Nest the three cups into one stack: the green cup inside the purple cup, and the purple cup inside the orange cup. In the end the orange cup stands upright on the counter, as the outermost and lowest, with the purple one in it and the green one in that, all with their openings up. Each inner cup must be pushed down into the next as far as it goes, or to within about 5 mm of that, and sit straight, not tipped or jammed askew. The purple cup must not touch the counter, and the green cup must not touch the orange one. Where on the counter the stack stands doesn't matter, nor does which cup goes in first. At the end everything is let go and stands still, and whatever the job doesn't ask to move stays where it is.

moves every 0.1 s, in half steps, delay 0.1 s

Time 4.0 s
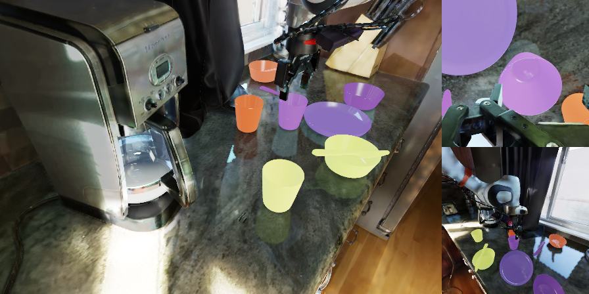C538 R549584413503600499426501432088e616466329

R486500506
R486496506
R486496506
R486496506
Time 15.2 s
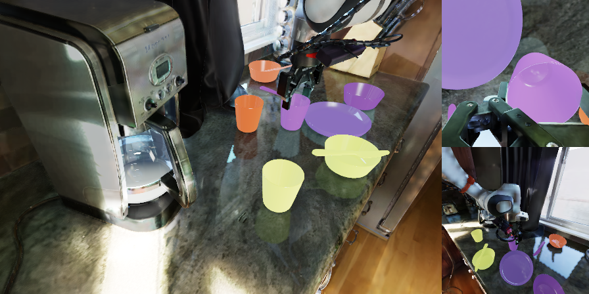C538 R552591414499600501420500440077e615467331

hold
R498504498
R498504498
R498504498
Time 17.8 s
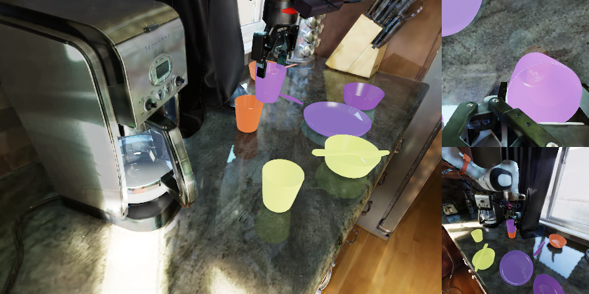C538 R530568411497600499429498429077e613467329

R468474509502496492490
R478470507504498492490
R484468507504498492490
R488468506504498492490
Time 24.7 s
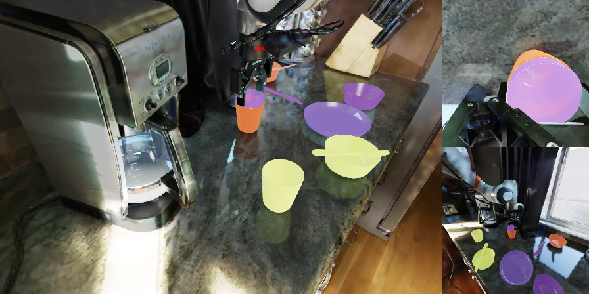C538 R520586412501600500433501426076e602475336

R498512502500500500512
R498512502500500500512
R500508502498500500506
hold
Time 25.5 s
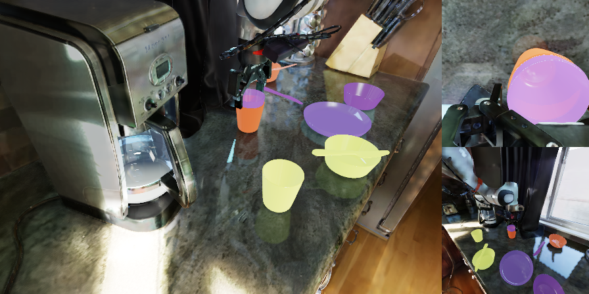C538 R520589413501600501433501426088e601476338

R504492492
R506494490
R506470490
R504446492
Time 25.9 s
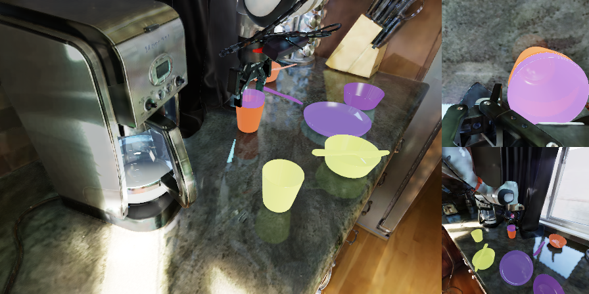C538 R520588413501600501433501426088e602476337

R502426486
R501418480500496500500
R504432454500492500500
R508448430500488500500
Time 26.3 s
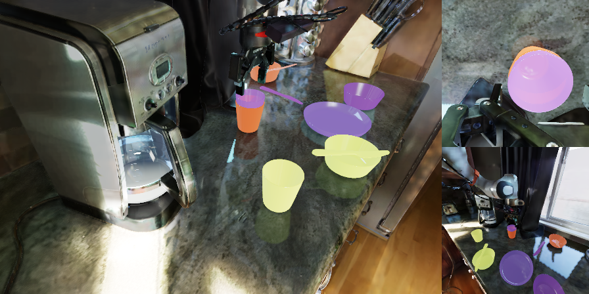C538 R520578411501600500433501426088e604473335

R508472436500488500500
R515490421500486498500
R521502413500486498500
R525506405500484498500
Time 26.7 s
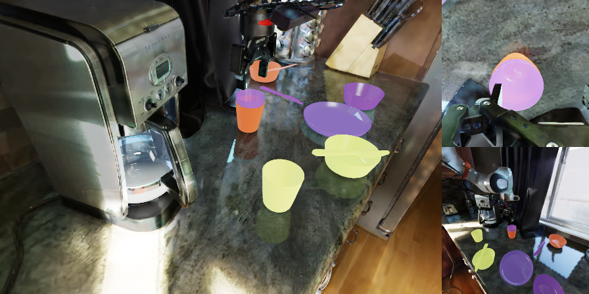C538 R520572402501600499437500422088e608469329

R527506399502482500500
R527504397504482502500
R525502401504482504500
R525504401504480504500
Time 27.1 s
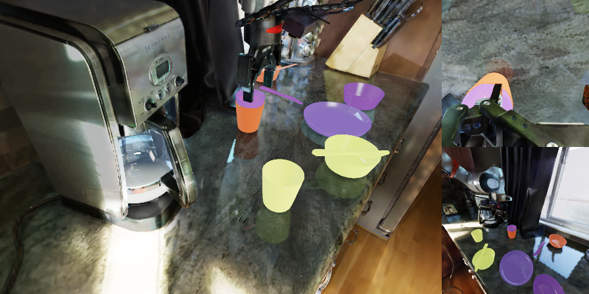C538 R522572388503600498443500418088e613466323

R523504403504480504500
R521504405504480504500
R521506403504482504500
R519506403504482506500
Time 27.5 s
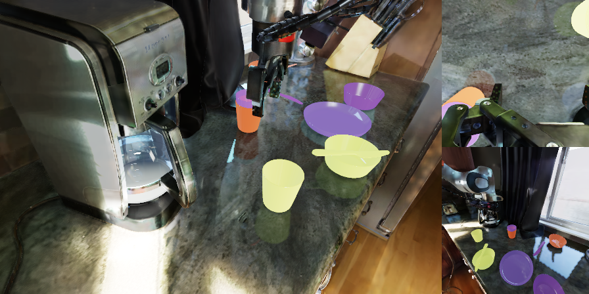C538 R525572373504600498451500413088e619463316

R519506405504482506500
R519510403504482506500
R519512403502482506500
R517516407502484506500
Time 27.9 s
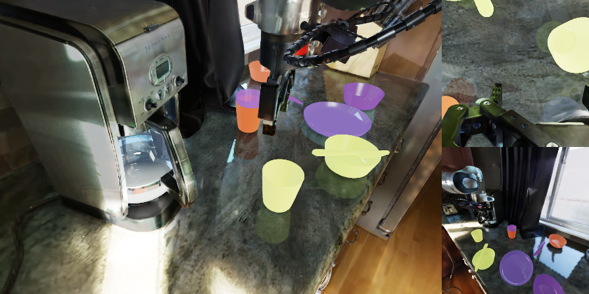C538 R527573359504600499459501409088e624461310

R512512436502488508500
R508518450502490508500
R507524458502492506500
R505528460502492506500
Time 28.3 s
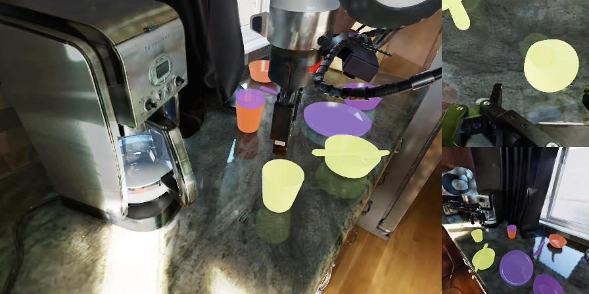C538 R529574349504600500465501406088e628460306

R503526462500492506500
R501522468500494506500
R499518478500494506500
R498518486502496506500
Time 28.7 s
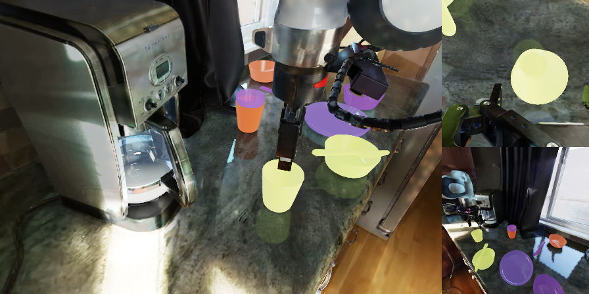C538 R530578344504600499468501405088e629460306

R498520488502496506500
R496522490502496506500
R496524490502496506500
R494522490502496506500
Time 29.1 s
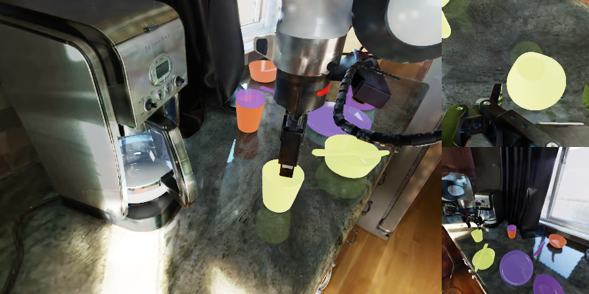C538 R531580342504600500469501405088e629460305

R494516492500496506500
R492512494500496506500
R490510496500498506500
R490508496
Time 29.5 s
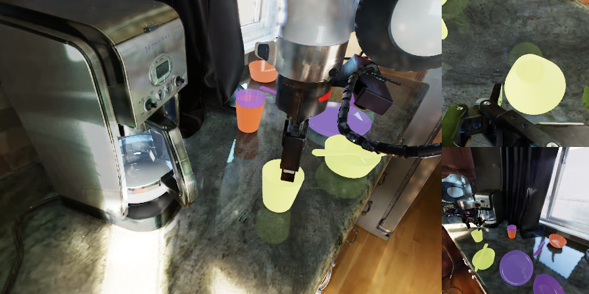C538 R531581342504600500469501405088e629460305

R490508496
R494508496
R496506498
hold
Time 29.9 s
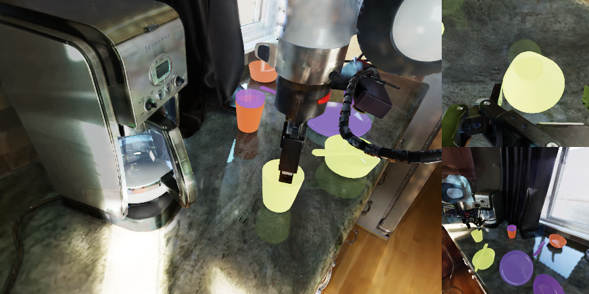C538 R530582341501600500470500405088e629460305

hold
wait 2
R498504506
R498508510
R498510514
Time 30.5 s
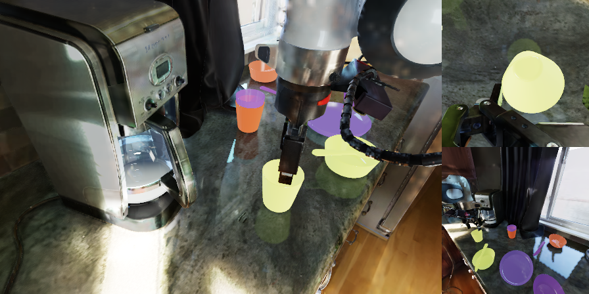C538 R530583341501600500470500405088e629460305

R499512516
R498518514
R498524510
R500528508
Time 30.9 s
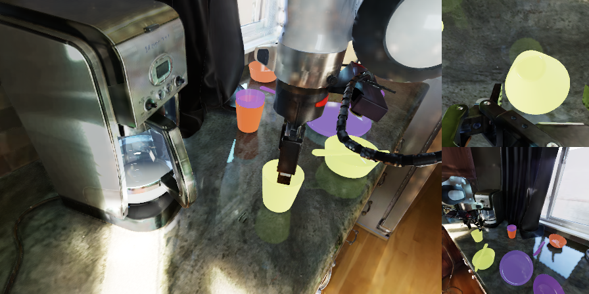C538 R530584342500600500470500405088e628460306

R500530506
R502528508
R502524508
R502516508
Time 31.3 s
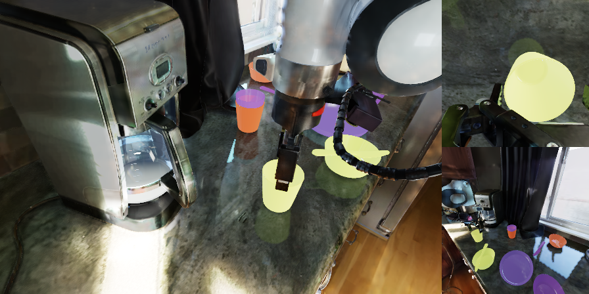C538 R530588342500600499470499405088e625461308

R502514508
R502516508
R502516510
R502512510504498498460
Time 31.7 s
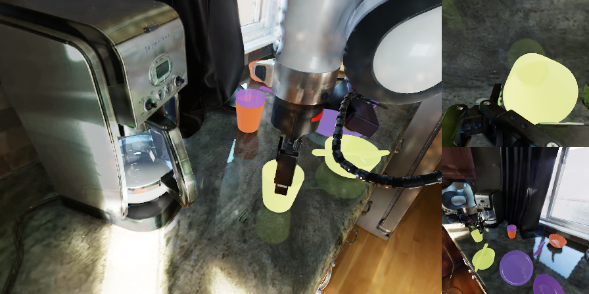C538 R530590342500600499470499405088e624461308

R502508510504498498460
R502504510504498498460
R502502510504498498460
R502502510504498498460
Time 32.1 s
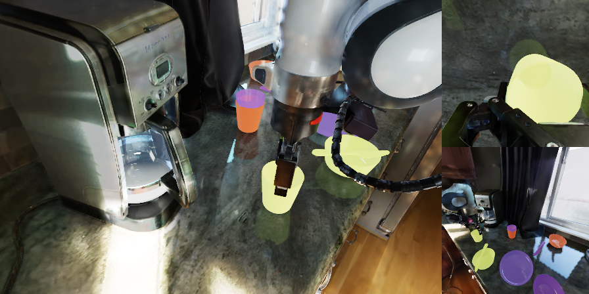C538 R530591342500600499470499405077e623461309

R502502510504498498460
R502502510
R502502508
R502502506
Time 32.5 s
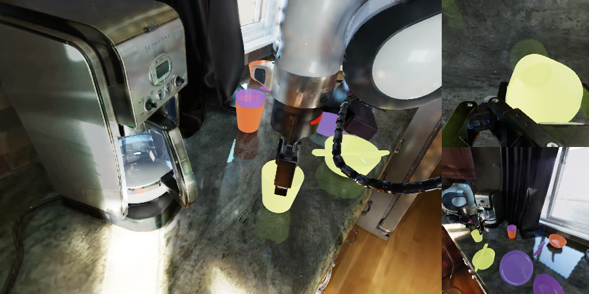C538 R530591343501600500471500404077e623461309

R502502504
R502504504
hold
hold
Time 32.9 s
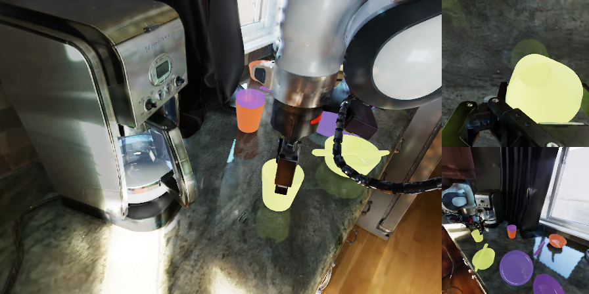C538 R530591343501600501471501404077e623461309

hold
R500504498
R500502498
R500502498
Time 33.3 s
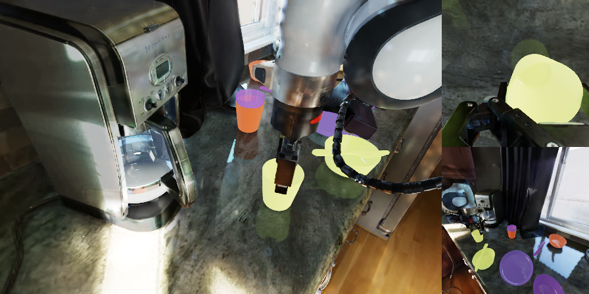C538 R530591344501600501471501404077e623461309

R500502498
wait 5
R500482498
R500460496
R498422498
R496386500
R495354516500502502490
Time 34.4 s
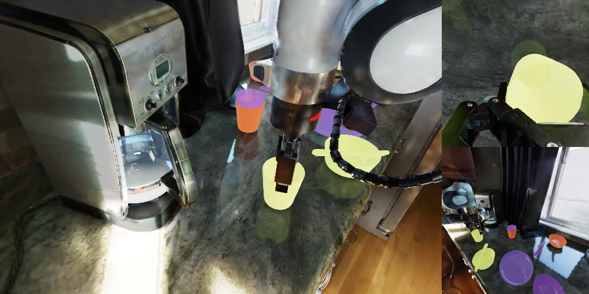C538 R530589344503600500471501404077e624461308

R495338528500504504490
R496350552500510506490
R494370572498512506490
R495408584498514504490
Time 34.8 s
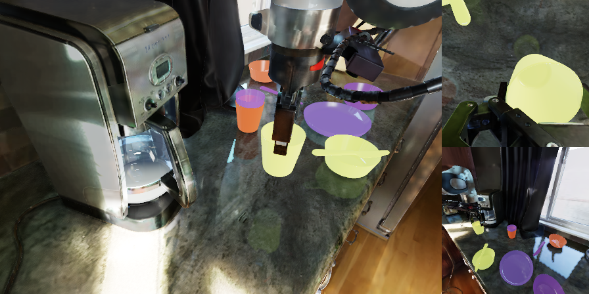C538 R528571350503600502467502406077e629460306

R491436590496514502490
R487456588496512502490
R483470591496512502490
R479478591498512500490
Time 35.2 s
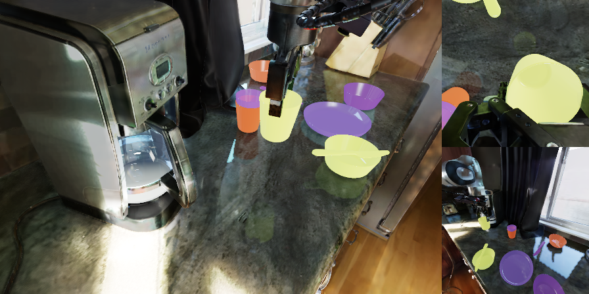C538 R528563364502600501457502410077e628460308

R479480591498512500490
R479478591498512500490
R477476593498514502490
R479474593498514502490
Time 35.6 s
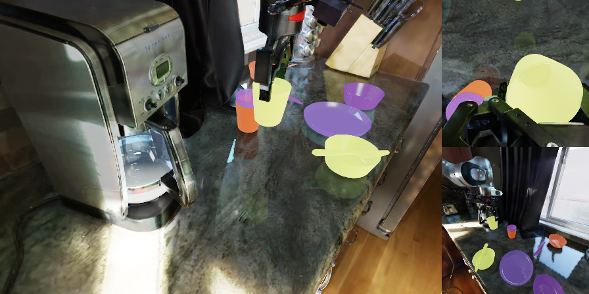C538 R526563378502600501450502413077e622462315

R479474593500516502490
R477474593500516500490
R477474589500514500490
R478472563498510500490
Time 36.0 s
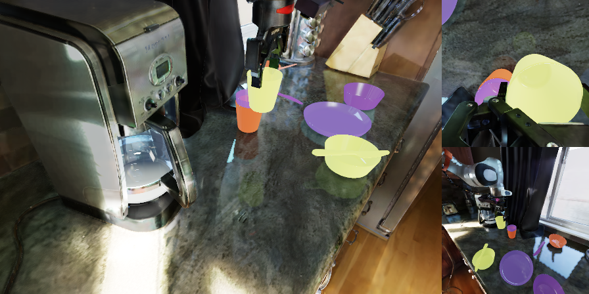C538 R525564393502600501443502418077e616465322

R480472557498508502490
R482470549500508502490
R483468545500508502490
R485468541500508502490
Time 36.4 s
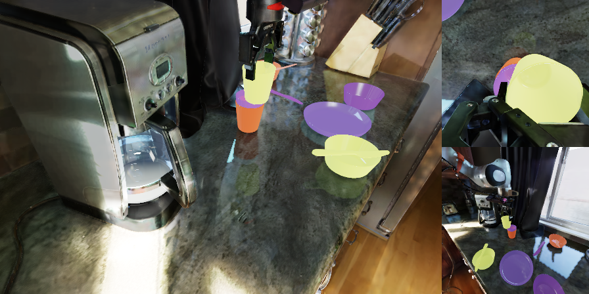C538 R523564402502600500438502421077e611467327

R487470532500506502490
R487470526500506502490
R489470520
R489468516498504502490
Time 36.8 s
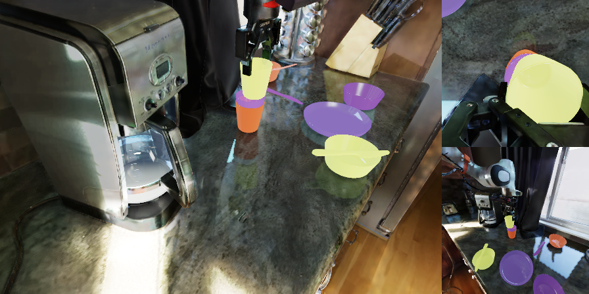C538 R522564408502600501435502424077e609469330

R491468516
R490468514498504502490
R490468512
R490468506
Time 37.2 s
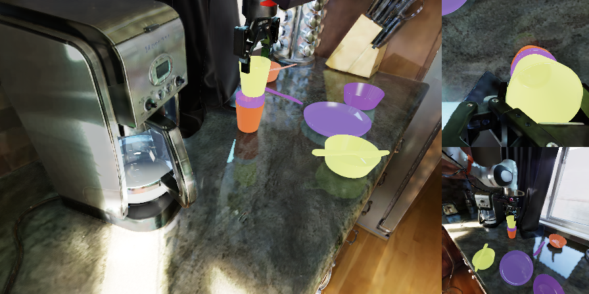C538 R522564411503600500433502425077e608471332

R490468500
R492468496
R492468494
R494466492
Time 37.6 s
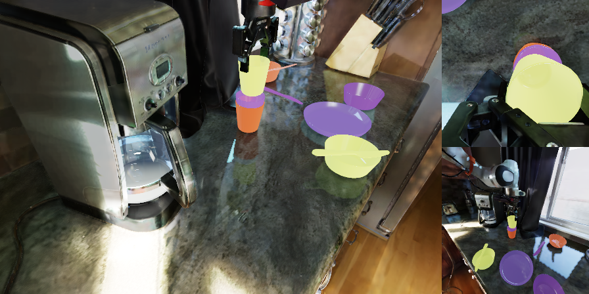C538 R521564413503600500433502426077e607471333

R494470492
R496478490
R498486488
R500494490
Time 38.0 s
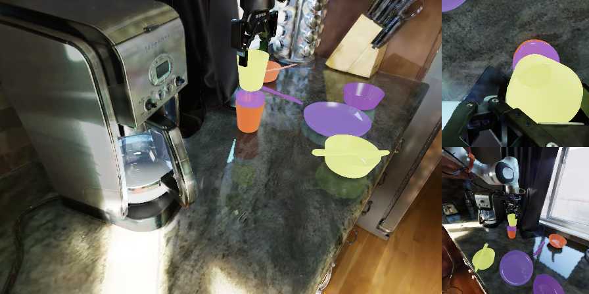C538 R520561413502600500433502426077e607471333

R502498492
R504500496
R504502496
R504504498
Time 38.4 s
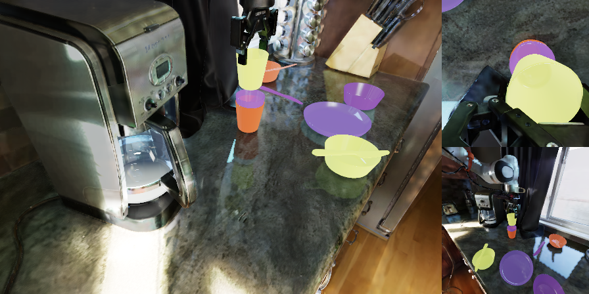C538 R520560412501600500433501426077e607471332

R504504498
R504504498
R504502498
hold
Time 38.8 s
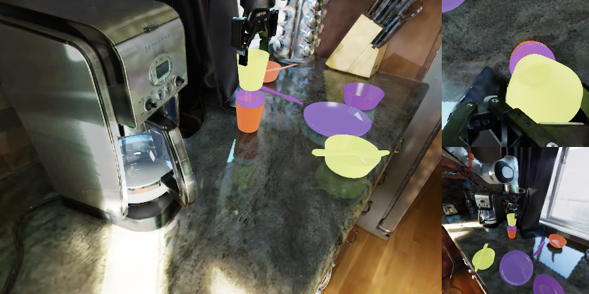C538 R520560412502600499433501426077e607471332

hold
hold
hold
hold
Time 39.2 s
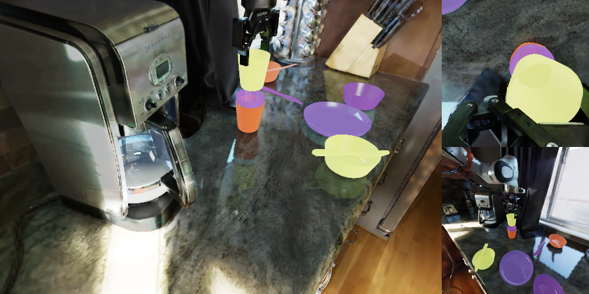C538 R521560411502600499433501426077e607471332

R496502502
R496502502
R496502502
R496500502
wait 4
R500512500
R500522498
R500538496
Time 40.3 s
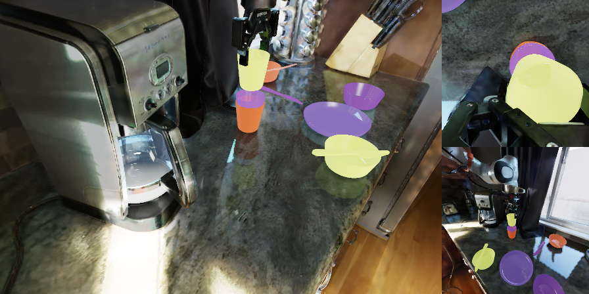C538 R521561412501600500433501426077e607471332

R500550496
R500562498
R498572500
R496556502
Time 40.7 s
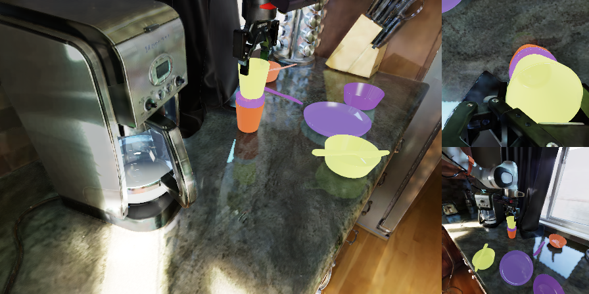C538 R521567411501600500433501426077e607471332

R496554502
R496548502
R496546502
R496542504
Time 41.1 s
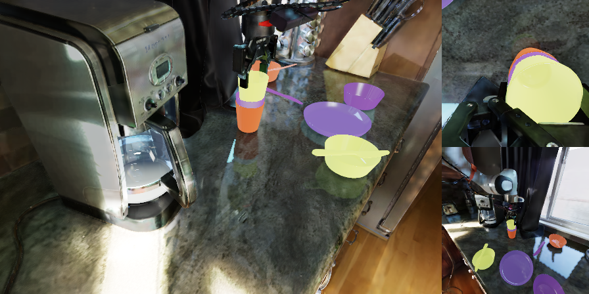C538 R522575411501600500433501426077e606472333

R494538504
R494532504
R496530504
R496522504
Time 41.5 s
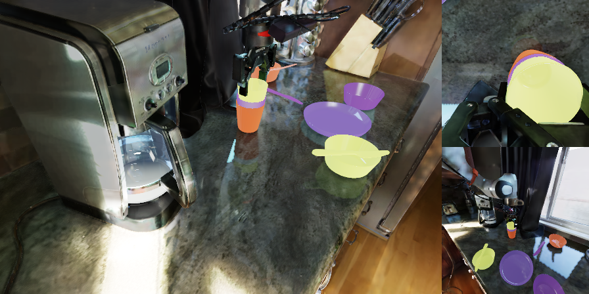C538 R521579411501600500433501426077e605473334

R496522504
R496524504
R496524504
R496522504
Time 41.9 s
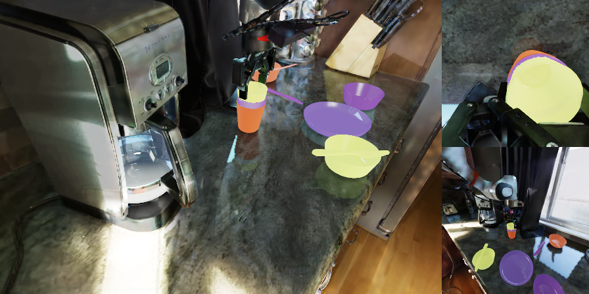C538 R521582411501600500433501426077e604473335

R496516504
R496512502
R496512502
R496512502
R496512502
R496512502
R496512502
R496510502
R496510502
R498510502
R498510502
R498510502
R498510502500502500514
